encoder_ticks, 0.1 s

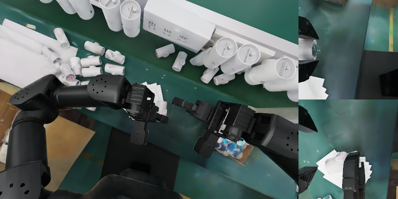R joints -39 -67 49 -135 18 -16 73, 316 -93 140, 13 40 -91, 20 89 41, 72. L joints -48 40 -66 -126 -19 -11 -83, 234 -20 98, -14 -41 -90, -7 91 -41, 43. Camera 264 29 764, 7 2 -100, 23 -97 0
1602,1281,2604,516,2256,1868,2882,72,1500,2504,1300,611,1829,1926,1103,43

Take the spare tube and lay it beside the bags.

1593,1301,2608,522,2248,1852,2892,73,1465,2489,1275,642,1850,1888,1102,37
